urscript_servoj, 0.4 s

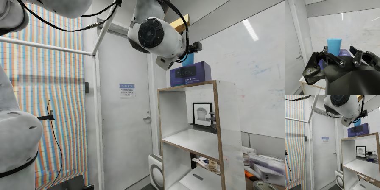R joints 27 -20 -43 -120 113 143 50, 646 -156 460, 94 29 15, 30 -95 -1, 88. Camera 153 -453 247, 56 83 4, 83 -56 -7
servoj([0.4701, -0.3432, -0.7589, -2.0892, 1.9808, 2.5029, 0.8754])
rq_move(0)

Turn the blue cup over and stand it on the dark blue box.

servoj([0.4462, -0.4589, -0.7232, -2.1714, 1.9110, 2.5467, 0.8825])
